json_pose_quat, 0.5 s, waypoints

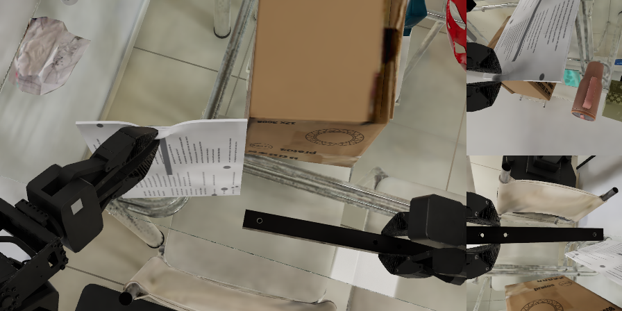R 370 -266 224, -5 43 -90, 99 11 0, 25. L 390 69 343, 83 -35 -43, 50 16 85, 9. Camera 235 -85 1010, 24 7 -97, 29 -96 0
{"right": {"position": [0.370, -0.266, 0.224], "rotation": [0.167, -0.650, -0.727, -0.149], "gripper": 0.025}, "left": {"position": [0.390, 0.069, 0.343], "rotation": [0.489, 0.612, 0.583, 0.214], "gripper": 0.009}}

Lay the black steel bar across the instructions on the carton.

{"right": {"position": [0.374, -0.265, 0.236], "rotation": [0.168, -0.643, -0.732, -0.147], "gripper": 0.000}, "left": {"position": [0.408, 0.034, 0.349], "rotation": [0.475, 0.625, 0.594, 0.173], "gripper": 0.000}}
